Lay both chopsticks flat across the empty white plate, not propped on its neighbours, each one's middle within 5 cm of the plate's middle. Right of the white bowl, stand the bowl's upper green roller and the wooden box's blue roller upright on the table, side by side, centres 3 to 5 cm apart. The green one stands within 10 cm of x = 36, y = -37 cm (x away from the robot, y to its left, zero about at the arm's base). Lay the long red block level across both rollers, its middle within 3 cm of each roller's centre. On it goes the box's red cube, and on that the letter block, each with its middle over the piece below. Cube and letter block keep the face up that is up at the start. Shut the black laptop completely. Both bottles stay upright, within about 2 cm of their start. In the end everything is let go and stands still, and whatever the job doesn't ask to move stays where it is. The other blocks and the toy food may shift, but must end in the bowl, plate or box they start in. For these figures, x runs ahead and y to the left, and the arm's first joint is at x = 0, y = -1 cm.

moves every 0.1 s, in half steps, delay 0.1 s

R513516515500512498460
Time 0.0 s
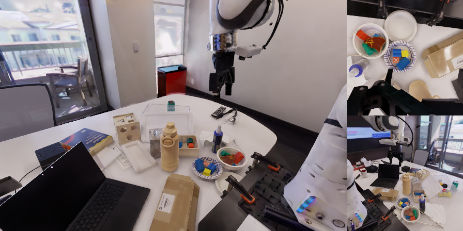C527 R542556396513598487436498423088e612447324

R524532531502526498460
R537550548502540498460
R545560562502546496460
R549566566502550494460
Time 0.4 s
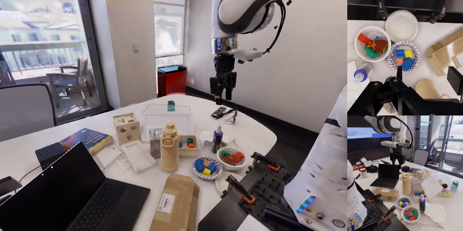C527 R546561400511598486425499434055e610446326

R550566568504550494469
R550566568504550494479
R550564568506548494488
R552564567506548494500
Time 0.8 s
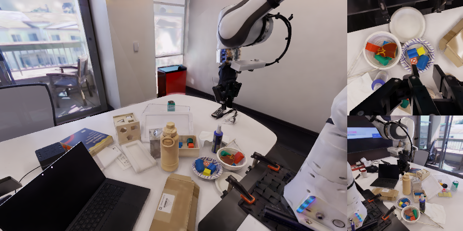C527 R553570409509598484411500454024e605445333

R552564567506548494500
R550564568506548494500
R550564568506546494500
R548562570506546494500
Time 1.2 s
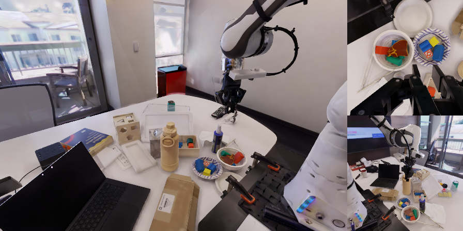C527 R560580418506599484403502477024e600446341

R548562572504544494500
R546560576506544494500
R546562578506542496500
R544564576506542496500
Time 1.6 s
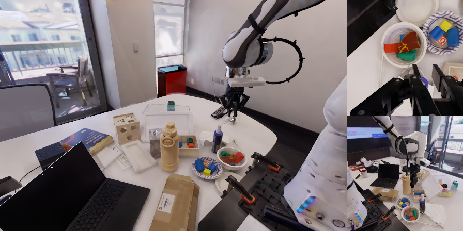C527 R566588426505599486400504496024e597447349

R542564574506542498500
R538566572504542500500
R538568572504542500500
R538570572504542500500
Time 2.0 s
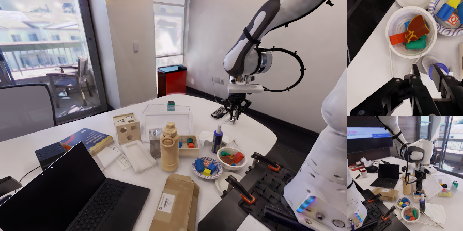C527 R573598436503599489402505518024e592451361

R536574572506542500500
R536576570506542502500
R534580568506540502500
R533582566504538504500
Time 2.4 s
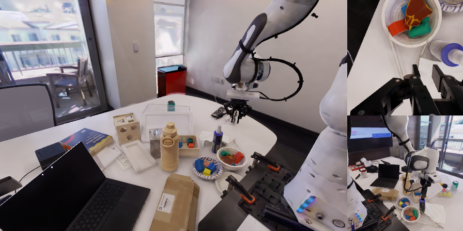C527 R579608445500600492407503537024e589456373

R531584564504536504500
R525586563502532504500
R521590559502528504500
R517592557502524504500
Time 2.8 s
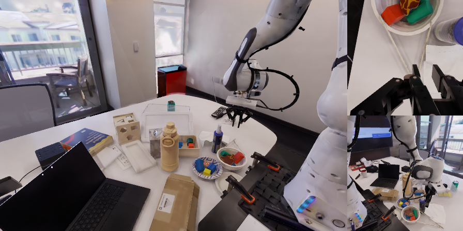C527 R584619452498600494414502552024e587464384

R515594555502520506500
R508570542502514506500
R506564538500510506500
R504556536500506506500
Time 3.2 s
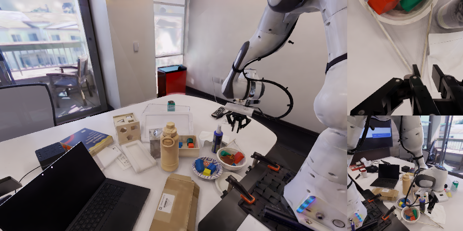C527 R587630456497600494419501559024e587472392

R502552534502506506500
R502544530502504504500
R499540524
R497534520
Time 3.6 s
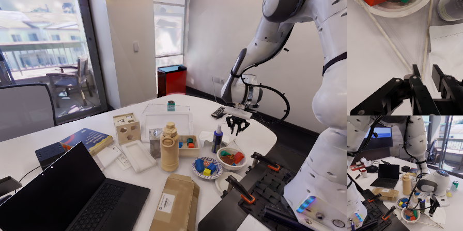C527 R588637460496600495421500561024e587478398

R495530516
R497528514
R497526514
R499524514500502506500
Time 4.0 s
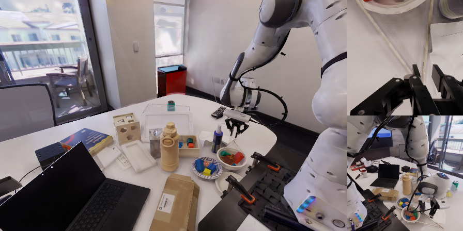C527 R588641460497600495421501561024e587481400

R499524514500502506500
R499520512
R497514512
R495508510
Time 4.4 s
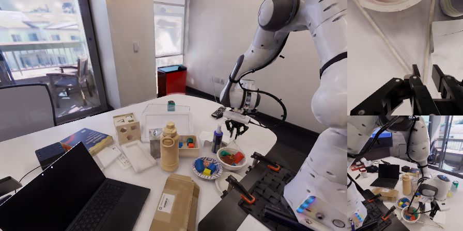C527 R589643461496600494421500562024e588483402

R495504510
R494502508
R496502508
R498502506
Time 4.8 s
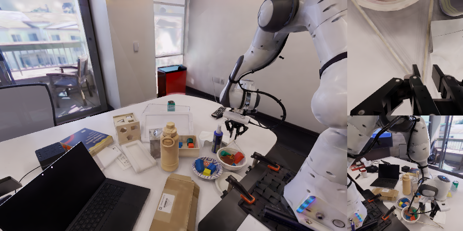C527 R588644462495600495422499562024e588484402

R500502504
hold
hold
hold
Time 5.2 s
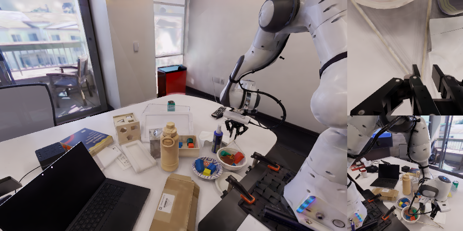C527 R588644462494600495422498562024e589484403

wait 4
R496516500504500502500
R494528500504500504500
R494530498504500504500
R498532498
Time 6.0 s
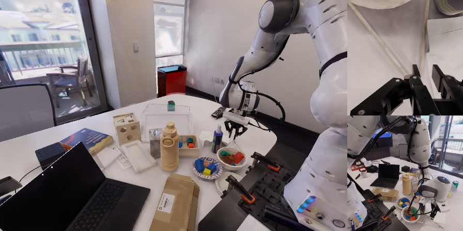C527 R587647462493600497422496562024e590486403

R500530502
R498526504
R498524504
R498518502
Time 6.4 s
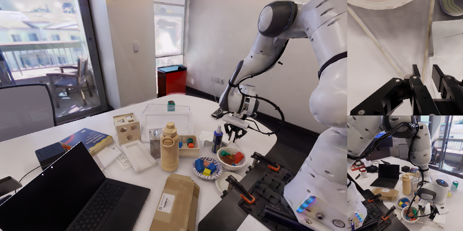C527 R587651462492600497422496562024e590489405

R498518502
R498518502
R498520502
R498516502
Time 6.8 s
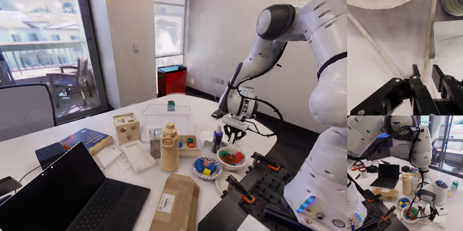C527 R587653462492600497422496562024e590491406

R498510502
R498506502
hold
hold
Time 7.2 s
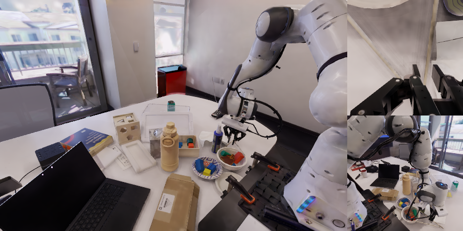C527 R587654462492600497422496562024e591492407

hold
hold
hold
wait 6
R500500500500500500476
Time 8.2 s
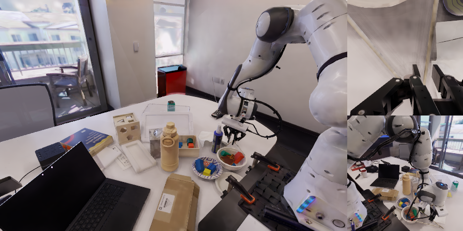C527 R586654462492600497422495562024e591492407

R500500500500500500476
R500500500500500500479
R502500500500500500489
hold
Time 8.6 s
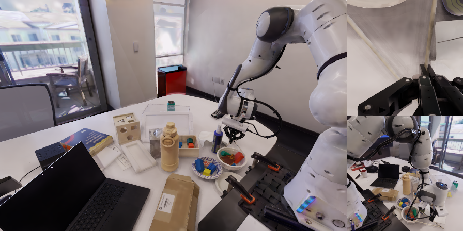C527 R586654462492600497422495562004e591492407

hold
hold
hold
hold
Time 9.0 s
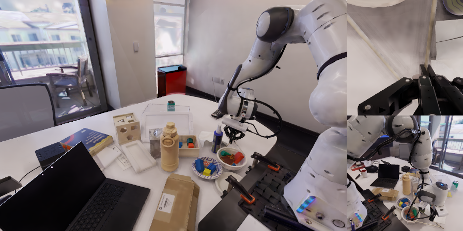C527 R587654462492600497422495562004e591492407

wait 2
R508486494
R515472487
R525454477
R532436468
R524438469
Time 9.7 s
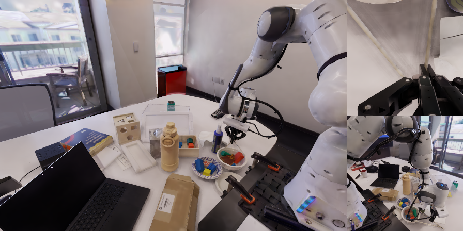C527 R589653462492600497422495562004e592491406

R515448473
R505462478
R499474480
R497480482
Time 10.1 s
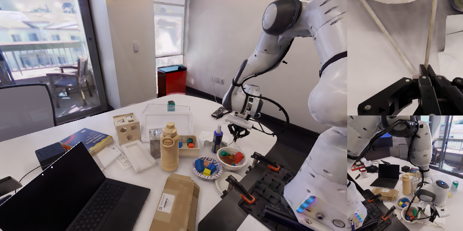C527 R591649460492600498422495562004e594487405

R497480484
R497482486
R498484492
R498490494
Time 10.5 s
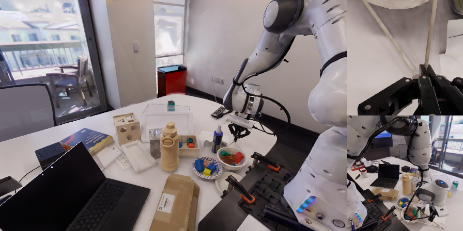C527 R591647459492600498422495562004e594485404

R498496498
hold
hold
R502504500
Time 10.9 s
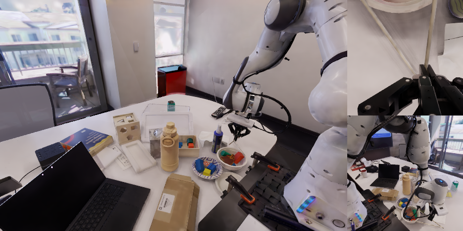C527 R591646458492600498421495561004e594484403

R502504500
R502504502
R502504502
R502504502
R500504504
R500504504
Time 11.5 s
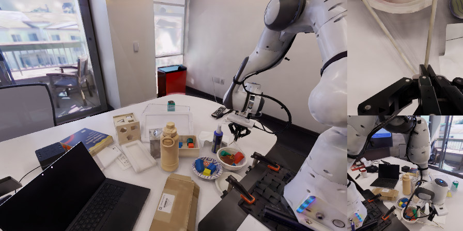C527 R591646458492600497421495562004e593484403

R500504504
R493494482500504500496
R490484460498508500496
R483472437498510500496
R478460421498510500496
R474448413498512500496
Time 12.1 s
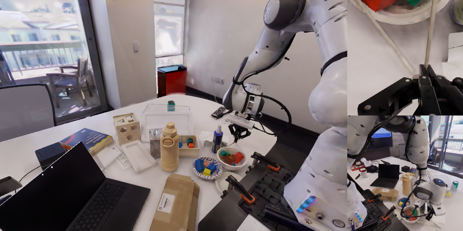C527 R590646453492600495424497564004e592482402

R471442411500512500496
R467442412500514498496
R465442412500514498496
R461446412500516498496
